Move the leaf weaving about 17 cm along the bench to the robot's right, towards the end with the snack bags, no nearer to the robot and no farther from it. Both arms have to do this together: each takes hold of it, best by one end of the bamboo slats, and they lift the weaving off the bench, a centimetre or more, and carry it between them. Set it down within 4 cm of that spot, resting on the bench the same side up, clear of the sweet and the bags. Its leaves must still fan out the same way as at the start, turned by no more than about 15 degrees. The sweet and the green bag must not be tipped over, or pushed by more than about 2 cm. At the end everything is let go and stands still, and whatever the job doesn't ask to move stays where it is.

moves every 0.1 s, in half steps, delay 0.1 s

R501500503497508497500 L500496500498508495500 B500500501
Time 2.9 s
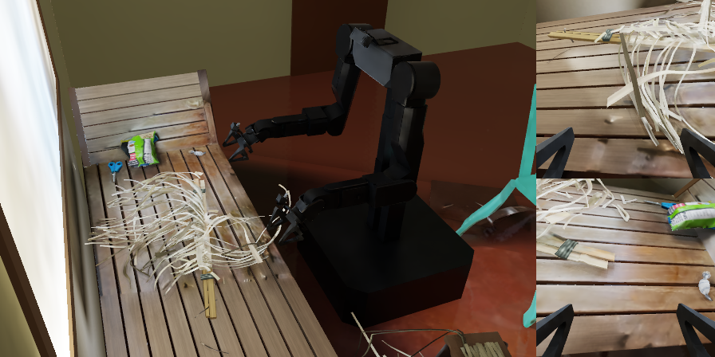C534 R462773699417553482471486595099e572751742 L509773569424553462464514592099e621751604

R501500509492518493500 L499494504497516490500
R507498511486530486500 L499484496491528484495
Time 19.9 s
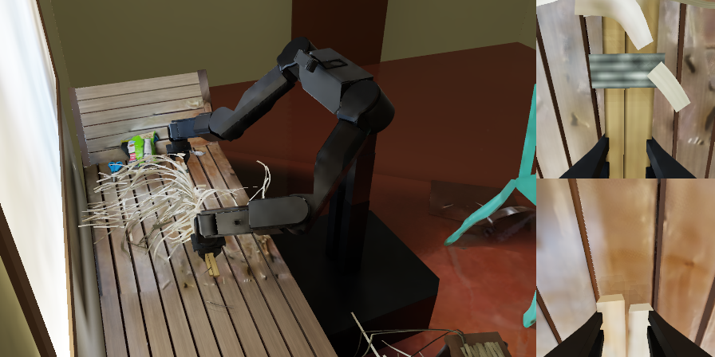C534 R412799714499600501596501527036e474730675 L457786556494599515596502527026e524712524

R504506511 L509518510
R504504511 L509518510
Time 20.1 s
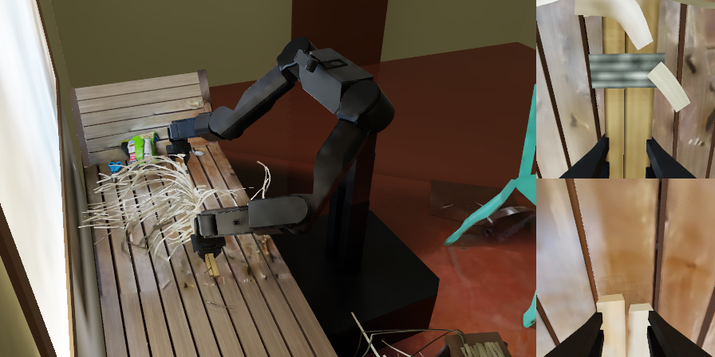C534 R412800714499600501596501527036e474730676 L457786556494599515596502527026e523712525

R504504511 L509518510
R504506511 L509518510
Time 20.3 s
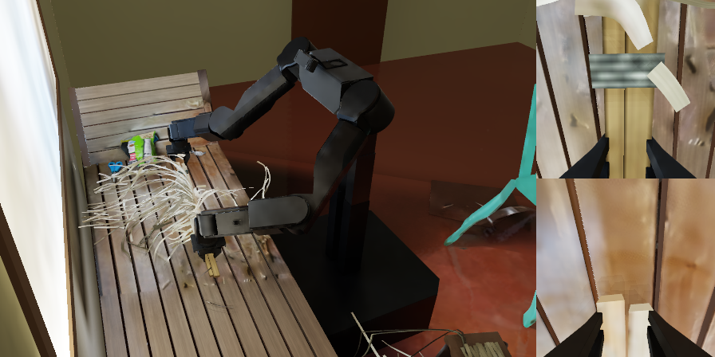C534 R412800714499600501596501527036e474730676 L457786556494599515596502527026e523712525

R505506509 L508516508
R505504504 L507512503
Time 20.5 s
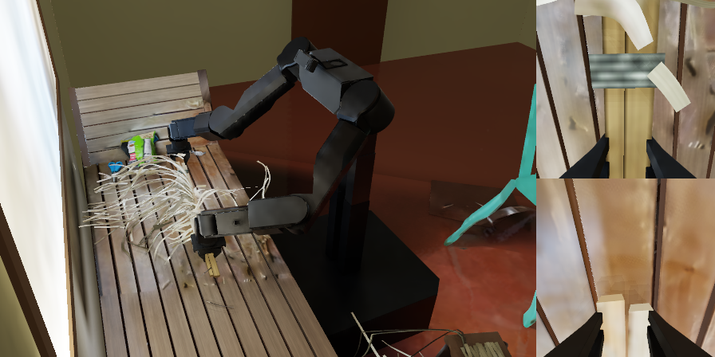C534 R412800715499600501596501527036e474730677 L457787557494599515596502527026e523712525

R504504500 L506508501
R504504500 L506506501
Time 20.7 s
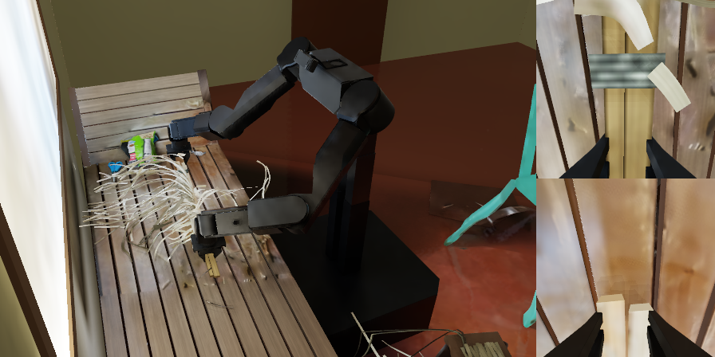C534 R412800715499600501596501527036e474730677 L457788558495599515596501527026e523712526

R504504502 L504506502
L504504502
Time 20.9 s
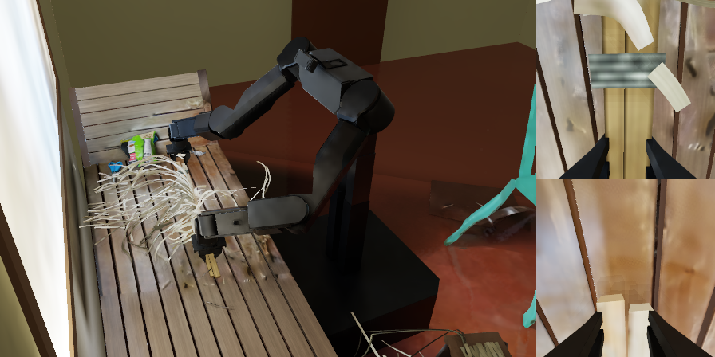C534 R412800715499600500596501527036e474730677 L457788557495599514596501528026e523712526

hold
hold
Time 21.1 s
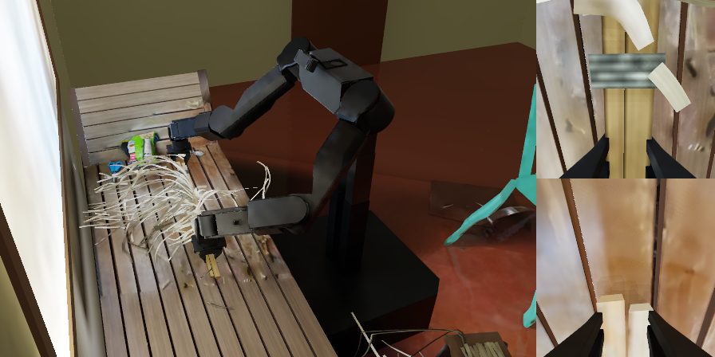C534 R412800715499600500596501527036e474730677 L457788558495599514596501528026e523712526

R500500500500500500518 L502500501501498498517
R500500500500500500518 L502500501501498498517
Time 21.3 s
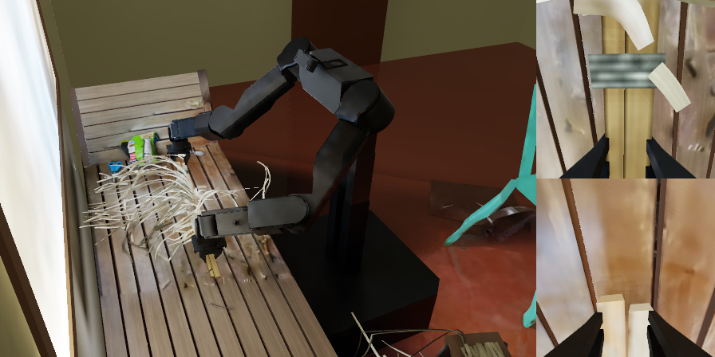C534 R412800715499600500596501527037e474730677 L457788558495599514596500528027e523713526

R502500501501498498515 L498500499500500500513
R504504500 L495496498
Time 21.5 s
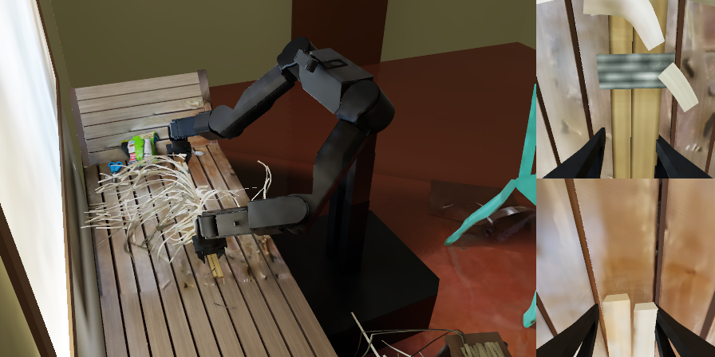C534 R411800715498600499596502527051e474729678 L458789558496599514596500528041e523713526

R504504500 L495496496
R504502500 L496496498
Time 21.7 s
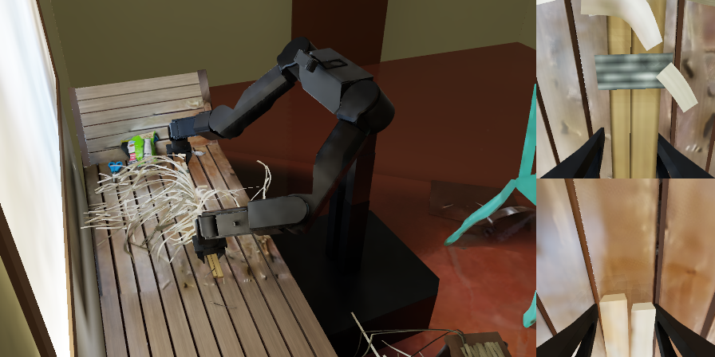C534 R411800715498600499596502527052e474729678 L458789558496599515596499528042e523713526

R504502500 L496494500
R504500502 L496492500499500502516
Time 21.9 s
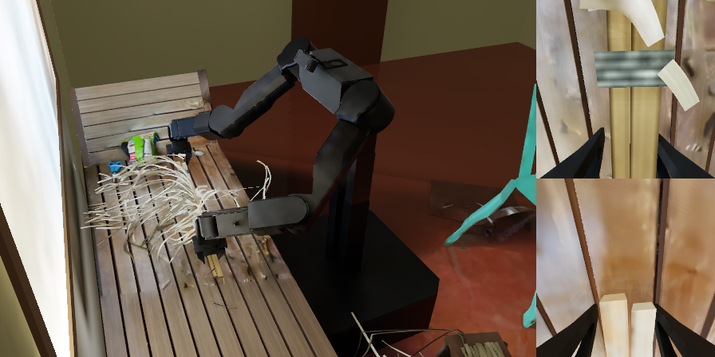C534 R411800715498600499596502527052e474729678 L458789558497599514596499528042e523713526

R503498499 L496490500499500502516
R503470499 L495464502502500501509
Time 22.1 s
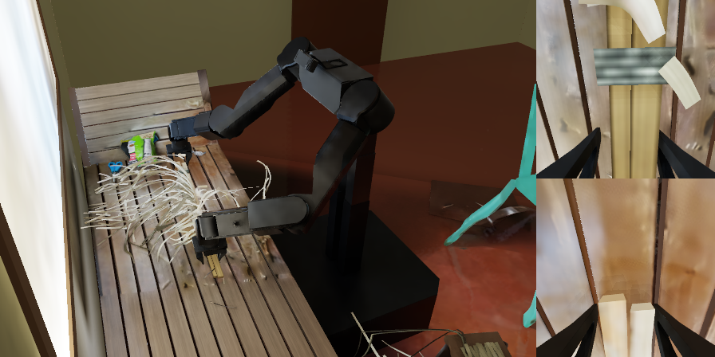C534 R412800715499600499596501527052e474730678 L458789557497599514596499528052e523713526

R500442500 L495436502
R492412508507502505500 L491410496
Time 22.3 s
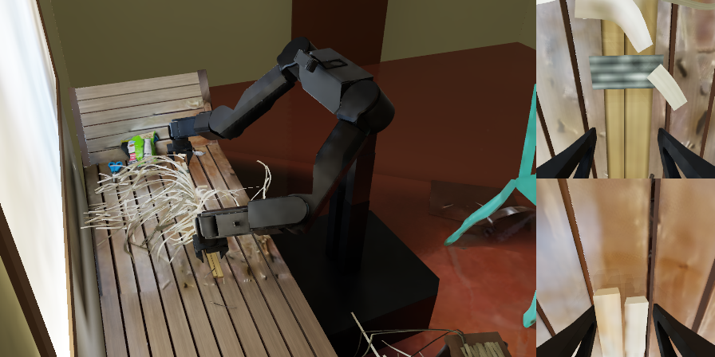C534 R413797715501600497596499528053e474730676 L459787559499599514596497528057e523713526

R489396504506502507500 L491394485499500506500
R487426505506502507500 L489426471497498507500
